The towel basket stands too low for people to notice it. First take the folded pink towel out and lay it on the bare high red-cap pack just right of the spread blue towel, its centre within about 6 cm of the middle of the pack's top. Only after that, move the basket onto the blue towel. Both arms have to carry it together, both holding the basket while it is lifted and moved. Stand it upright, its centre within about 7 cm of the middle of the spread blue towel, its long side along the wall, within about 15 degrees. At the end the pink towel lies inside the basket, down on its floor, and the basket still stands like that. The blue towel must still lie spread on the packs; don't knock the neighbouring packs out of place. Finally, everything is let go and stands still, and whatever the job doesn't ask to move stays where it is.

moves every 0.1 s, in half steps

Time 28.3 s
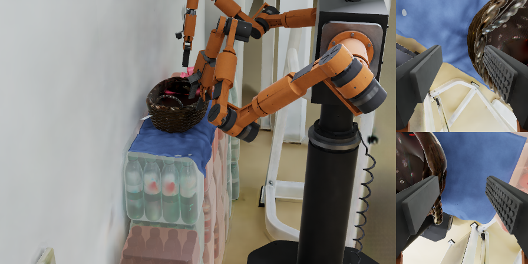C528 R489730811489597477495522597053e560694825 L498725715477592532456461581047e517694628

R526498615539496491500 L500482415493528505500e485518448
R526498617539496491506 L500490439494520503500
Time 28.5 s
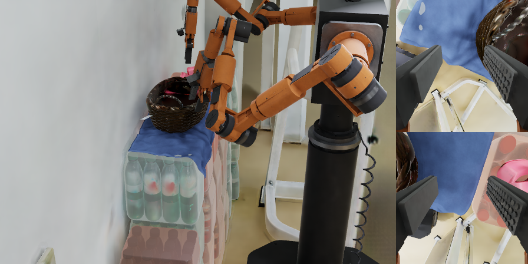C528 R492730823493599491493509599055e561692827 L498722707479592532465462586047e516695623

R528498617539494491505 L499496460494512503500
R524498604535496492506e504492511 L501498482498506502500
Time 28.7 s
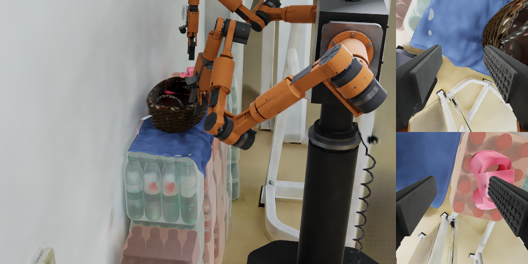C528 R495730835496600505491495599058e562690830 L498722704479593531468463587047e515695620

R522498592531498493500e502500502 L499498496
R514500558521498494500
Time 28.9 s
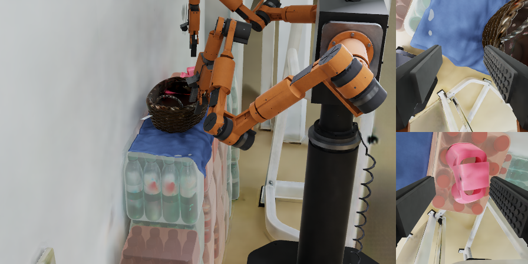C528 R497729843498599515490485598060e562690830 L498722704479593531469463588047e515695620

R508502537511498496500 Le507506507
R503500518 Le507508507
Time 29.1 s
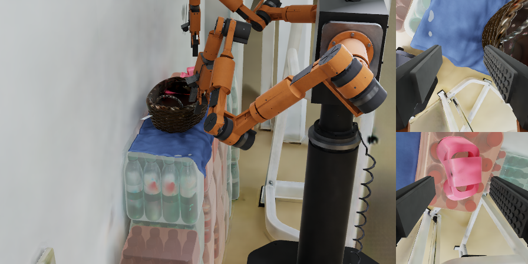C528 R498730846500598518489482598060e563690831 L497722703479593532469463588047e515696620

R501500504
hold
